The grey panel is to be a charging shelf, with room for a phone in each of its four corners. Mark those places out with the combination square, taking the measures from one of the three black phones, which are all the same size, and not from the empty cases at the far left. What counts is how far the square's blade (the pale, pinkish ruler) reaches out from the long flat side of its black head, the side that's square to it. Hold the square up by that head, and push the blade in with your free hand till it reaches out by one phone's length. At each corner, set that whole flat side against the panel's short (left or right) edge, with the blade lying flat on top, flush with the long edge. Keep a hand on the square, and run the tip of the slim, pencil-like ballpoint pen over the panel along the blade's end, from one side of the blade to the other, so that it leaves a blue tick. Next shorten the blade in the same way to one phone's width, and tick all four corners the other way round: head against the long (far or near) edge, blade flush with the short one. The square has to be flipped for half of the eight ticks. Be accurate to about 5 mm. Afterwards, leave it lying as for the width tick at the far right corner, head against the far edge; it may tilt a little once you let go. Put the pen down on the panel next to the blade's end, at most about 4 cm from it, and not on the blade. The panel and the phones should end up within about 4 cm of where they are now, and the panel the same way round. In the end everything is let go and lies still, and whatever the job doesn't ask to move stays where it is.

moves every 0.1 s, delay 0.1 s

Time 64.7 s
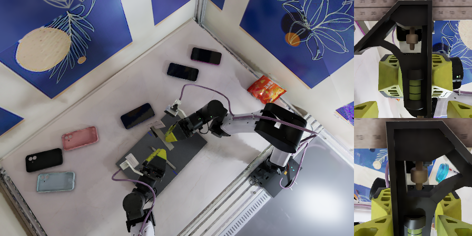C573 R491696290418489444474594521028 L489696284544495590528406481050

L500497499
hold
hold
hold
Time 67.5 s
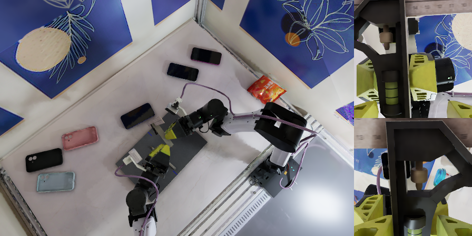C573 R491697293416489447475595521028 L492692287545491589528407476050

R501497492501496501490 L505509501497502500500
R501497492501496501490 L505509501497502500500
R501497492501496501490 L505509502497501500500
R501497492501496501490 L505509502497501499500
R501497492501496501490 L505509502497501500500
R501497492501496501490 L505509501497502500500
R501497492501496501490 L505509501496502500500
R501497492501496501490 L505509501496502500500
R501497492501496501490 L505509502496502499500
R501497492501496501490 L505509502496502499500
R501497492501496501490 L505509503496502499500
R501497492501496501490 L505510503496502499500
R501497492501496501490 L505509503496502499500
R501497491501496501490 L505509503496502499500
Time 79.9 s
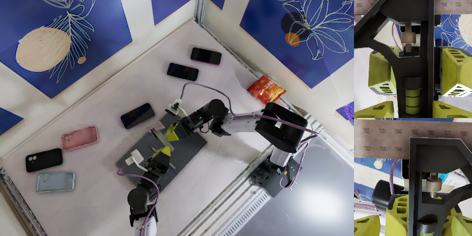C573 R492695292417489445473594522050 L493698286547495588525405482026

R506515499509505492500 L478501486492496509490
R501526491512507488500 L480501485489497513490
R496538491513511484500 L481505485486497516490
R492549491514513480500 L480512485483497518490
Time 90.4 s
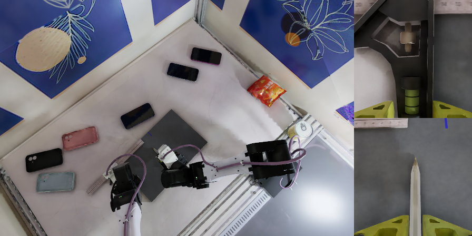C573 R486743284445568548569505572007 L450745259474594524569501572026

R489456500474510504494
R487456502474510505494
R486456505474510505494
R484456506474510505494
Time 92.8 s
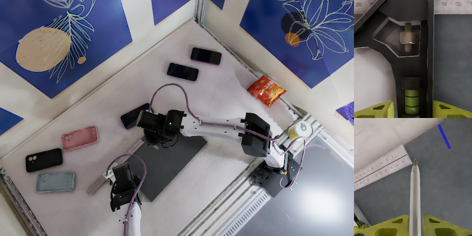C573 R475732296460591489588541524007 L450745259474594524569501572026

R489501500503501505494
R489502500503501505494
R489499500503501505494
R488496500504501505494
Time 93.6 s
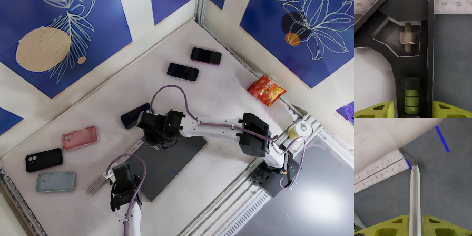C573 R474735296460591489588542523007 L450745259474594524569501572026

R491495501503500504494
R494496500503500503494
R496496501502500502494
R498497502
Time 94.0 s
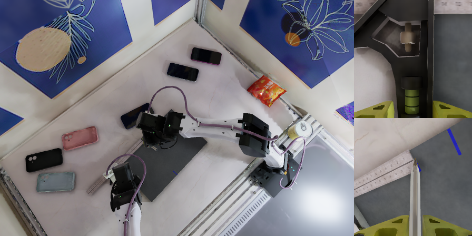C573 R472734296457590490586544524007 L450745259474594524569501572026

R500498502
R500498501
R501498501
R500498501
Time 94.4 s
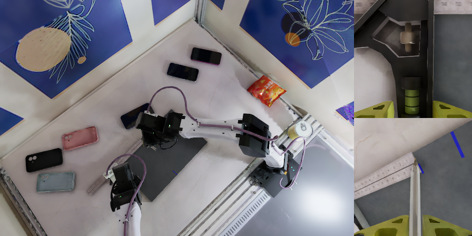C573 R472734296456589491586545524007 L450745259474594524569501572026

R500498500
R500498500
R500498500
R500498500
R500498500
R500498500
R500499500
R500500500
R500503500
R500505500
R500506499
R500506499501501500494
R500506499
R500505499
R500504499
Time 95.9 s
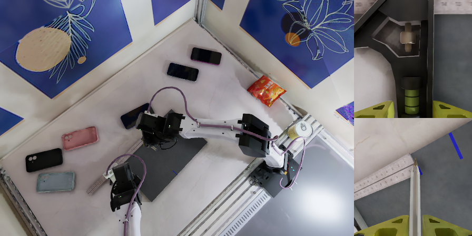C573 R472735296456590492586544524007 L450745259474594524569501572026

R500504499
R500503499
hold
R501502499
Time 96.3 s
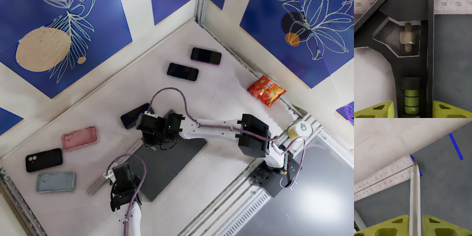C573 R472735296456589493586545524007 L450745259474594524569501572026

R502502498
R504501497
R507502495
R509501493
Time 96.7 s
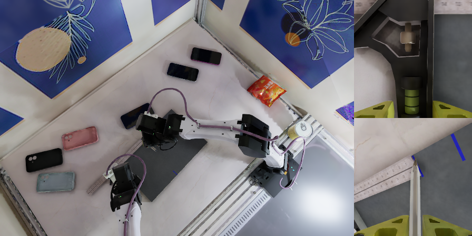C573 R471735296455589493586545524007 L450745259474594524569501572026

R511501491
R513501489498499497494
R514501488498499497494
R515501488497499496494
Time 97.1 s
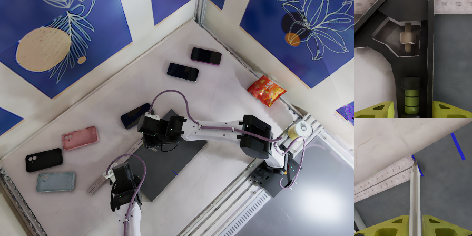C573 R472736296453588495585547524007 L450745259474594524569501572026

R515500488497499496494
R514500490497499495494
R513500491497499495494
R513500491497499495494
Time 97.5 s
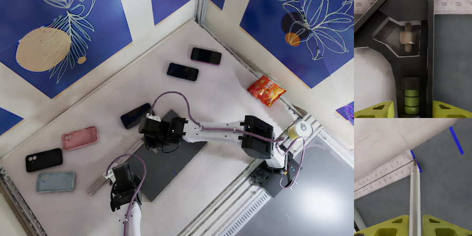C573 R472736295452588495585547524007 L450745259474594524569501572026

R513500491497499495494
R513500491497498495494
R511500492497498496494
R511500494497499496494
R509500495498499497494
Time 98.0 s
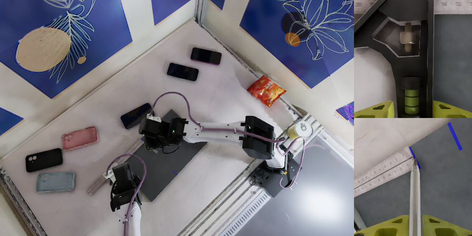C573 R474735294453588495585546524007 L450745259474594524569501572026

R505497497
R502494499
R502487502
R502479504
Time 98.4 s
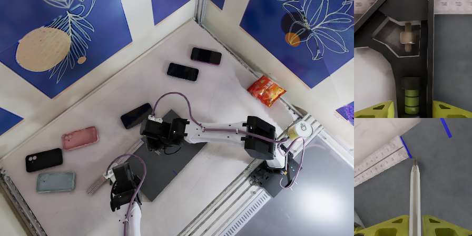C573 R476735292456590493586544524007 L450745259474594524569501572026

R501471507 L501499500
R498464510500500503494 L501497500
R493464511501500506494 L500491499
R489465511502500508494 L499485499
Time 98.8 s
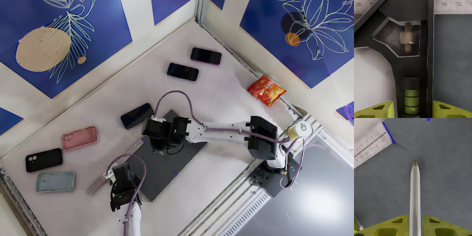C573 R481733291463592491589538524007 L450745259474594524569501572026

R487471512502500509494 L499484499
R485475513502500509494 L499480498
R483478513503500509494 L499476498
R482478514503500510494 L499473498
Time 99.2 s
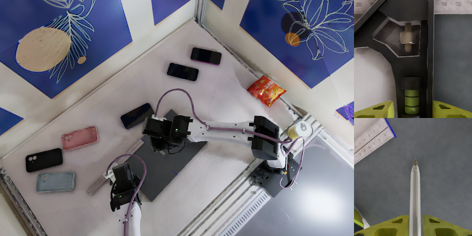C573 R482730291464593490590537524007 L450745259475594523569501572026

R481478513503500510494 L498471498
R481479513503500510494 L497469499
R483481512503500509494 L496470501503501503490
R488487508502500507494 L493468503504501504490
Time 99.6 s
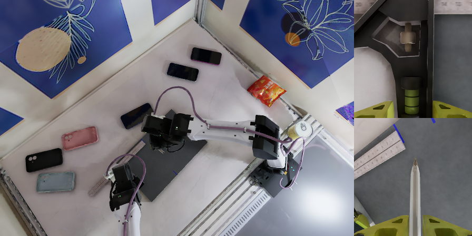C573 R480727293461592491589540523007 L451744257478595521570501572026

R491492504502499505494 L492467504504500504490
R493494502501499504494 L491468504504500504490
R494496501501500503494 L491470505504500505490
R496497500 L491472505504500505490
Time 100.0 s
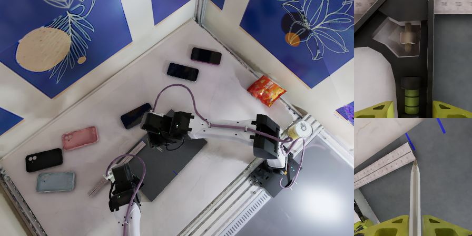C573 R478726294458590492587542524007 L452743257478595520570501572026

R498498500 L491472505504500505490
L491472505505500505490
L491472506505500505490
L491476506505500505490
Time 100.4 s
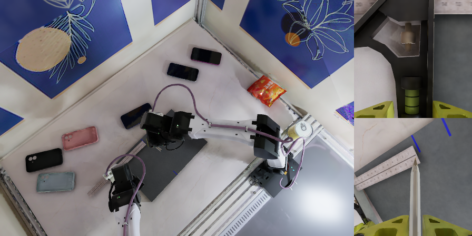C573 R478725294456590492586544525007 L452741257478595521570500571026

L492485503502499504490
L494496499
L496502496
L498503496
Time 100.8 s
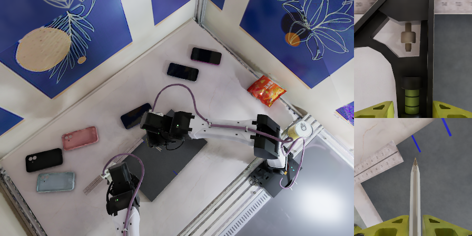C573 R478725294456590492586544525007 L450735259475593525570500571026

L498503499
L499502500
L500502501
L500502501
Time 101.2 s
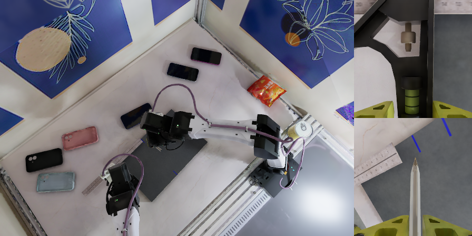C573 R478725294456590492586544524007 L449735258474594524570501572026

L500502501
L500502501
L500502501
L500502501
L500502501
L500502501
L500502501
R503501497501500501494 L500501505501502500490
R505501493502501501494 L501500509501503500490
R513504483506503502494 L502496522501509500490
R518507474510504503494 L503492535502514500490
R519511468516505503494 L507490544502520500490
R514511471521506503494 L513491545501524499490
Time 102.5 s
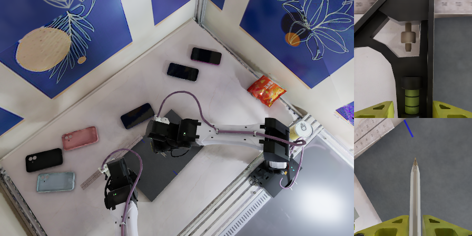C573 R483725288455589497586544525007 L447734264473593526574502567026

R506509485519507503494 L517496534500521498490
R504510493522508502494 L523498533499524497490
R505511495525509501494 L527499534498527497490
R506513495529508499494 L529499537498530497490
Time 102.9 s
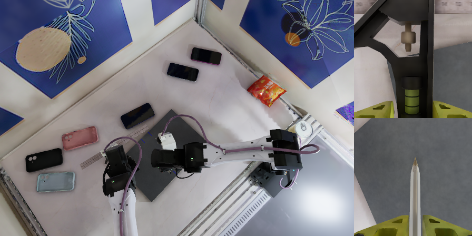C573 R485727277453587513586541532007 L448731277477592532585503553026

R506514491530506498494 L532498538499532498490
R504517496531506496494 L535498533499533497490
R504523502533506494494 L537500529499533497490
R502526504534506492494 L539501525499533496490
